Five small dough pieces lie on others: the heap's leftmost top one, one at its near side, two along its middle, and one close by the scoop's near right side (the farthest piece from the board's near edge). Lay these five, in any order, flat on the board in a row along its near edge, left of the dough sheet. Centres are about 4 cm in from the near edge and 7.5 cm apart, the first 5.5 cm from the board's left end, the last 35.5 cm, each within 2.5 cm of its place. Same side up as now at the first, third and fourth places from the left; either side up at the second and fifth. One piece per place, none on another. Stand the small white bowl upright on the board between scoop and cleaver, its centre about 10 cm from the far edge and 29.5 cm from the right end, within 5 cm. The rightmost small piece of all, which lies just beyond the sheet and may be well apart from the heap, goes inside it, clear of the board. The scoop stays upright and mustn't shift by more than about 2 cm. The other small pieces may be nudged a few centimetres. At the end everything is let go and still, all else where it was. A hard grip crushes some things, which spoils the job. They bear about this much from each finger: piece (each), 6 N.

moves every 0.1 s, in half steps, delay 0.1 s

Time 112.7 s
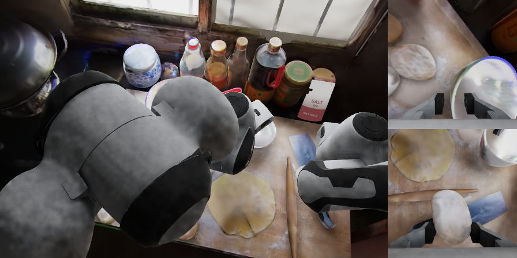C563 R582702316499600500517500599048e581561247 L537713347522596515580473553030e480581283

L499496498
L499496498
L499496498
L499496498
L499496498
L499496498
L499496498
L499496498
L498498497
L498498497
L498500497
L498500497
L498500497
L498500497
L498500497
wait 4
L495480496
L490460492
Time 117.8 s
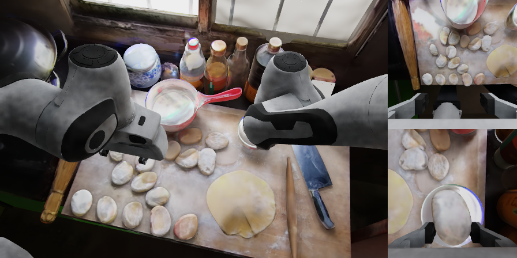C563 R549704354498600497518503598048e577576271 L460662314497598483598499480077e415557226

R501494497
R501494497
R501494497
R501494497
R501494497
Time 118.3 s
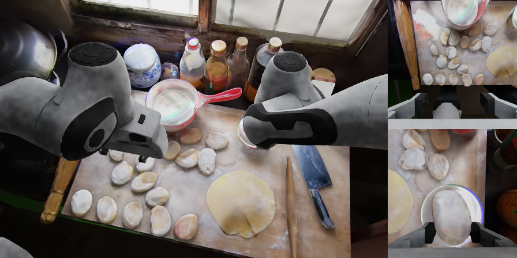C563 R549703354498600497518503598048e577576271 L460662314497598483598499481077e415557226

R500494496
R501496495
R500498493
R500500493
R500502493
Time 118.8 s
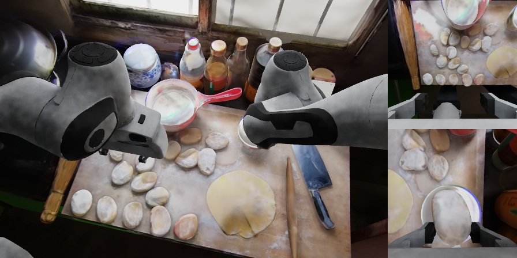C563 R549703354499600498517502598048e577576270 L460662314497598483598499481077e415557226

R501502495
hold
hold
hold
hold
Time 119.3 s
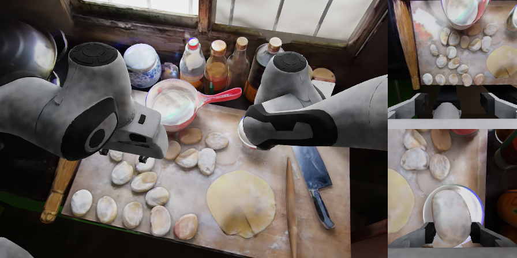C563 R549703353499600497518503598048e577576270 L461662314497598483598499480077e415557226

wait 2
R501506502
R500512504
R501516506
R502522508
R502524508
R501530509
R499534510
R497536511
R496538512
R495540515
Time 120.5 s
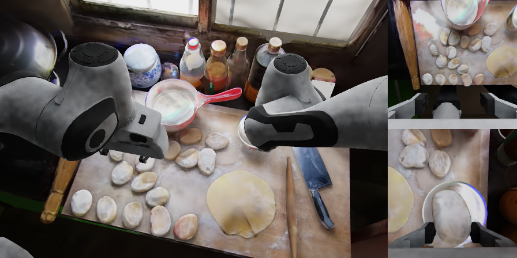C563 R550705352500600496518504598048e577576271 L461662314497598483598499480077e415557226

R493538516
R492538519
R492538519
R493538520
R494538517
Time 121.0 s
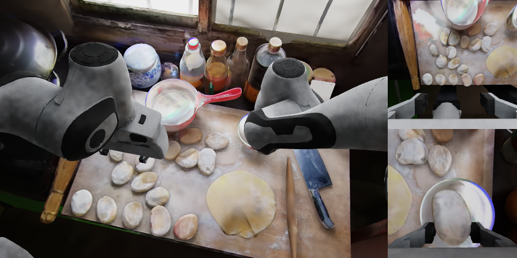C563 R550708352500600496518504598048e578578272 L461662314497598483598499480077e415557226

R494538517
R494532517
R492528519
R493524520
R493522520
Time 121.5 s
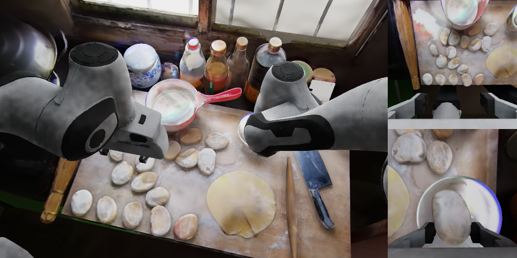C563 R550710351500600496518504598048e578579273 L461662314497598483598499480077e415557226

R493522520504500502506
R493522520504500502506
R494520517
R496516512
R498510508
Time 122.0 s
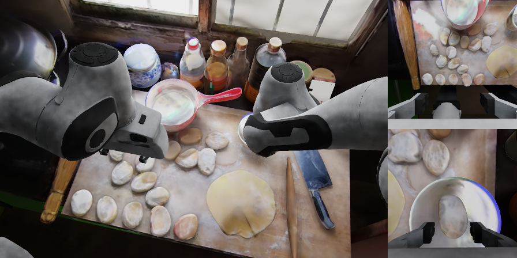C563 R549712353499600497518503598052e577580275 L461662314497598483598500480077e415557226

R500502504
hold
R502494499
R502494499
R501494497
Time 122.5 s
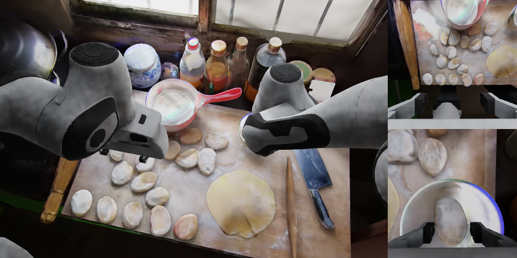C563 R549713354498600498518503598052e578582276 L461662314497598483598500480077e415557227

R501494497
R501496497
R501496497
R501496497
R501496497
R501496497
R501496497
R501496497
R501496497
R502498496
R501498495
R501500495
R501500495
R501500495
R500500496
hold
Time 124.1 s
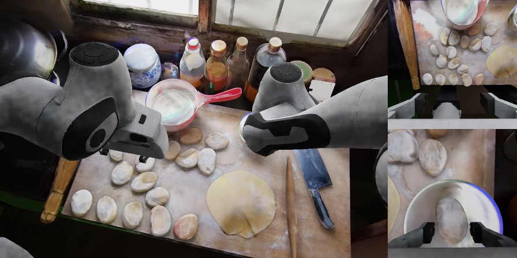C563 R549713354499600498518502598052e577581275 L461662314497598483598500480077e415557227

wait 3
R500480500
R500458500
R500432500
R500414496
R514390473497500502526
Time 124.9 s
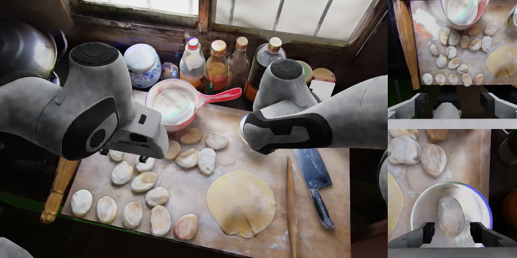C563 R549706355500600499518501598052e577577271 L461662314497598483598500480077e415557227

R530376449498500504526
R553378417498498504514
R571386392
R572404387
R564420394
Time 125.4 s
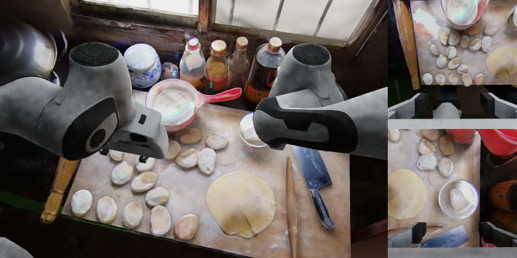C563 R558686344499600499520501598077e575564255 L461662314497598483598500480077e415557227

R546440417
R528456439
R511474463498494504500
R499486482498494504500
R494494494499494505500
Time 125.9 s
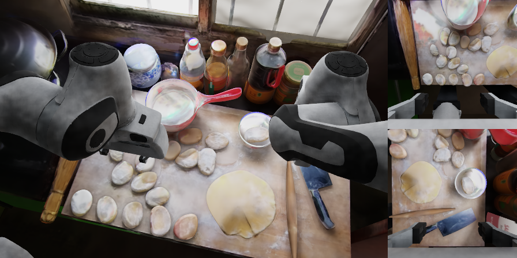C563 R565678333502600499520501598077e570557239 L461662314497598483598500480077e415557227

R491498501497496507500
R492498502498496508500
R493498504498496508500
R496498505499496505500
R499498505
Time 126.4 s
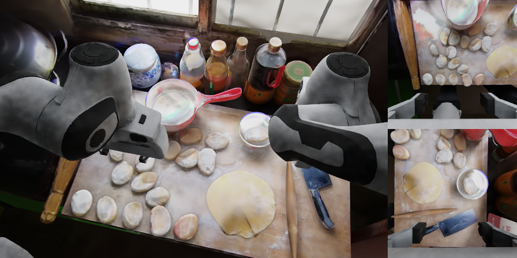C563 R564678332499600498519502598077e569557238 L461662314497598483598500480077e415557227

R499498505
R497498507
R497498507
R498500504
hold
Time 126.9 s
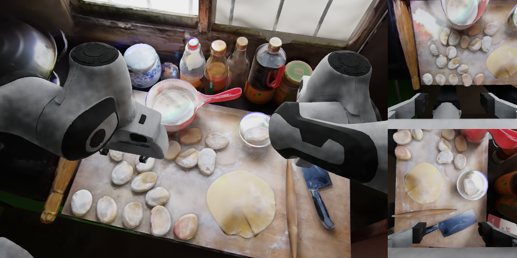C563 R564677333499600498518502598077e569557238 L461662314497598483598500480077e415557227

hold
hold
hold
hold
hold
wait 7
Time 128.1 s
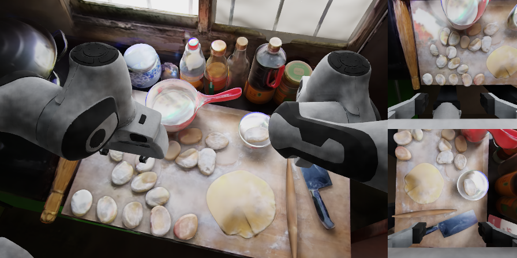C563 R564678333499600497518503598077e569557239 L461662314497598483598500480077e415557227

hold
hold
hold
hold
hold
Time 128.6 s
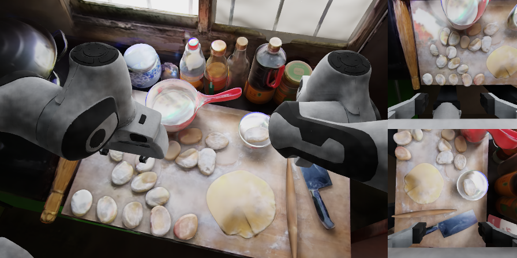C563 R564678333499600498518503598077e569557239 L461662314497598483598500480077e415557227

hold
hold
hold
hold
hold
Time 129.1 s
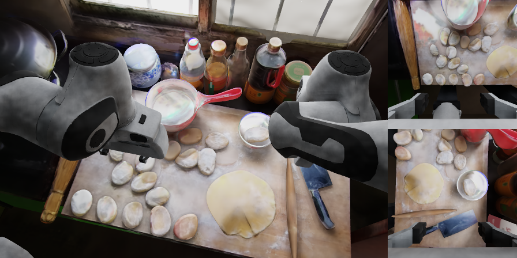C563 R564678333499600498518503598077e569557239 L461662314497598483598500480077e415557227

done
